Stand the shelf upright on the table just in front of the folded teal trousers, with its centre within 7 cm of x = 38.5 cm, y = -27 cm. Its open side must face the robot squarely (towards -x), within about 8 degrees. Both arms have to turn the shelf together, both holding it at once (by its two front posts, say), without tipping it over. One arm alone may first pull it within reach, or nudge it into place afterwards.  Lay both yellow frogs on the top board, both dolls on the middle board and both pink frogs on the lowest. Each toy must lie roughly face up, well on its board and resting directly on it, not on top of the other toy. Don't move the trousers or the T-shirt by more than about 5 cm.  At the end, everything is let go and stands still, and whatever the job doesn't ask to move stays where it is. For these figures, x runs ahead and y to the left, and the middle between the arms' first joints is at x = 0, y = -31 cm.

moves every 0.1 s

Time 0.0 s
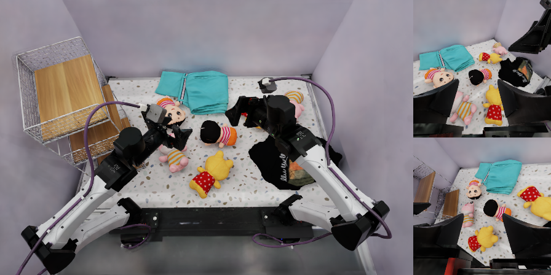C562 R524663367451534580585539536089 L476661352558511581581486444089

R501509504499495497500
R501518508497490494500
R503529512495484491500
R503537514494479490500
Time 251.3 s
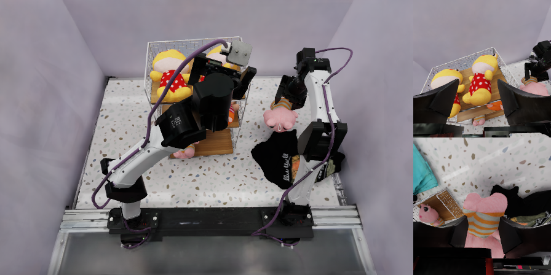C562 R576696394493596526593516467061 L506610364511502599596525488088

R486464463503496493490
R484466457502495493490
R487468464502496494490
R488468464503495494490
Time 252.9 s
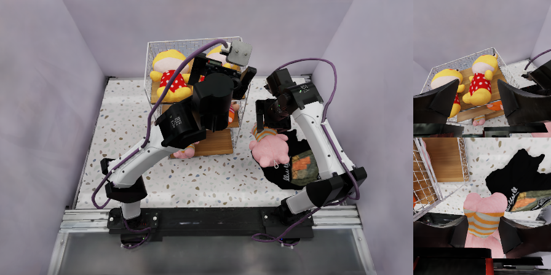C562 R551680356490595531599509505061 L506610364511502599596525488088

R500489462507487496490
R498493460506486495490
R495492458508482497490
R496493459510481498490
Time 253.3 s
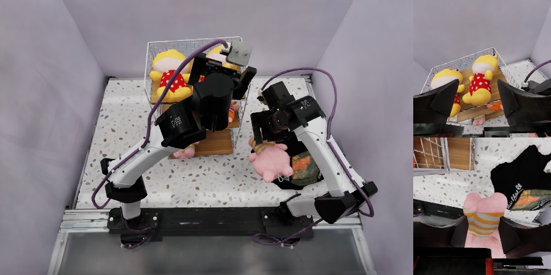C562 R547680343485594532597508523061 L506610364511502599596525488088

R501495469508485498490
R498497471509484499490
R496500474510482501490
R491507471509477501490
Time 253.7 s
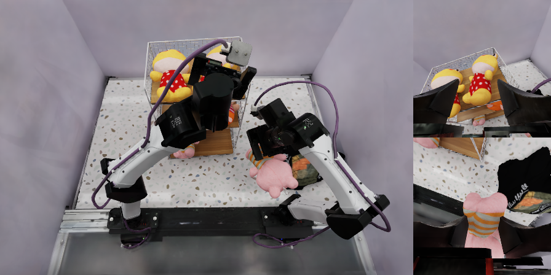C562 R545681333479592532592507538061 L506610364511502599596525488088

R490507472510476503490
R484509479509475505490
R480514484508475506490
R474520492506475507490
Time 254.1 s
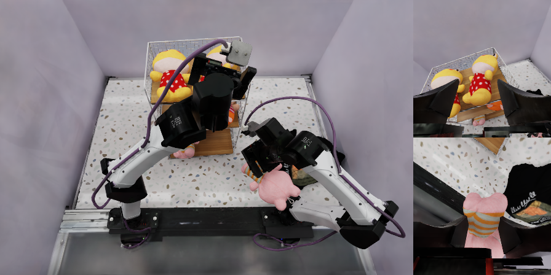C562 R541687324470591529579507560061 L506610364511502599596525488088

R470523499504476508490
R473518504504481508490
R473518510504484508490
R473522514503486508490
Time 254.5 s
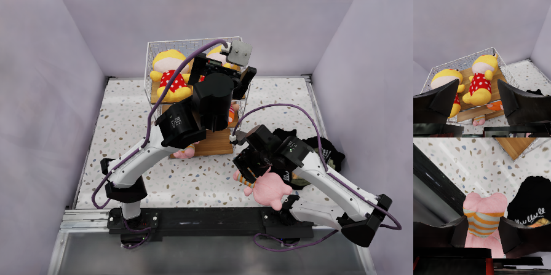C562 R534698322461590520565511575061 L506610364511502599596525488088

R473527517501487507490
R479519515502490506490
R482519518502493507490
R485520520502495507490
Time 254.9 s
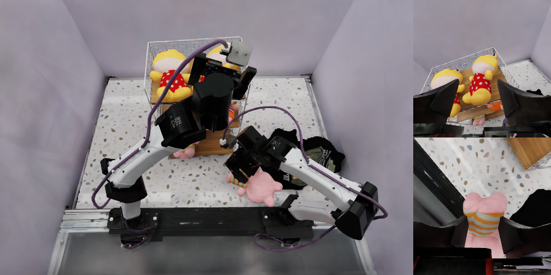C562 R528708325458590512558516580061 L506610364511502599596525488088

R488525521501496506490
R490530520500497505490
R492528518501498506490
R493522516503499506490
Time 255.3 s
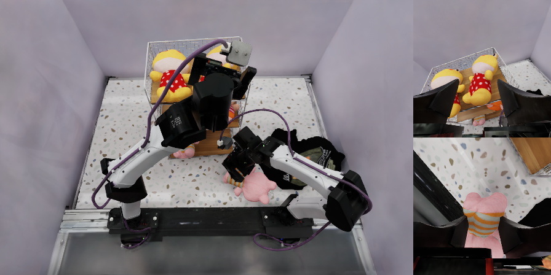C562 R527719328458590507557520580061 L506610364511502599596525488088

R494516513504499506490
R494512511505498505490
R495509510505499505490
R497507509504499504490
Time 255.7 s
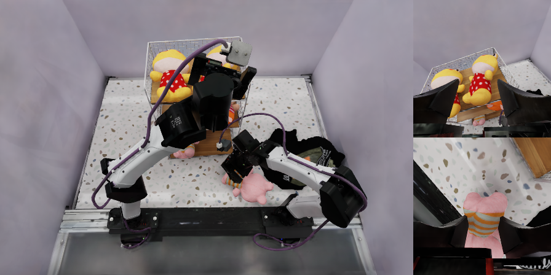C562 R526727329456590507556521580061 L506610364511502599596525488088

R497503508504500504490
R498501508504500504490
R498501507503500503490
R499503506503500503490
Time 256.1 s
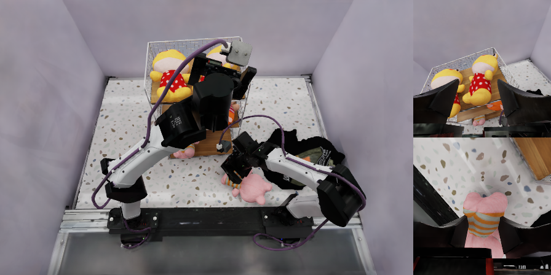C562 R525729330455589508555520581061 L506610364511502599596525488088

R499504506503500502490
R500503506502500502490
R499499506503500502490
R499496507503500503490
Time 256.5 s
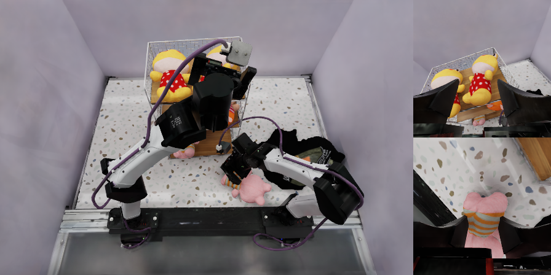C562 R525732330455589508555521581061 L506610364511502599596525488088

R500495506503500503490
R500494505503500502490
R500494505502500502490
R500494504502500502490
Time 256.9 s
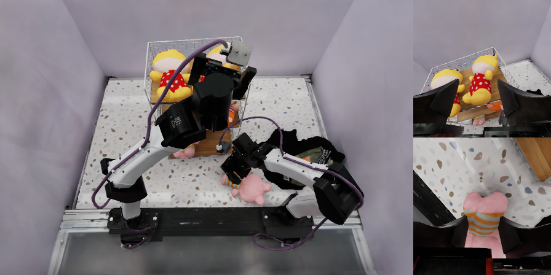C562 R525732330455589508555521581061 L506610364511502599596525488088

R500494504
R499495503
R499496501
R499498501
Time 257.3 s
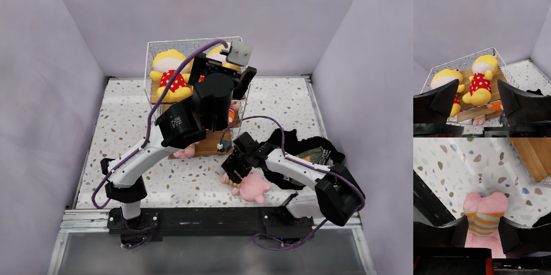C562 R525731331454588510555520581061 L506610364511502599596525488088

hold
hold
hold
R499499500500500500528
R499499500500500500528
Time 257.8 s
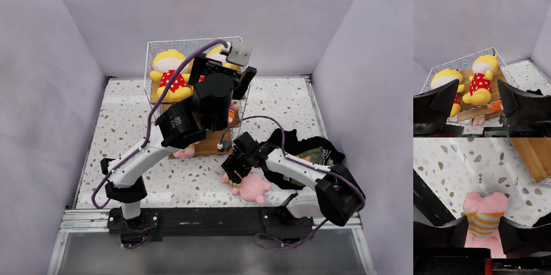C562 R525731331453588510555520581062 L506610364511502599596525488088

R499499501500500500527
hold
hold
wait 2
R503486501
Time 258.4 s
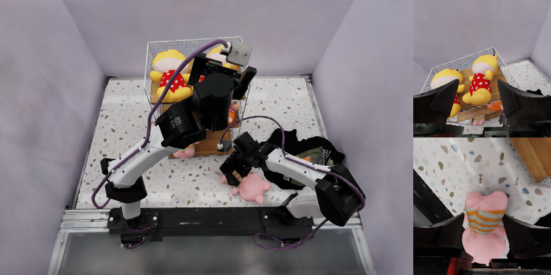C562 R525731331453588509555520581088 L506610364511502599596525488088

R507473502
R513454502
R519442501
R517458495
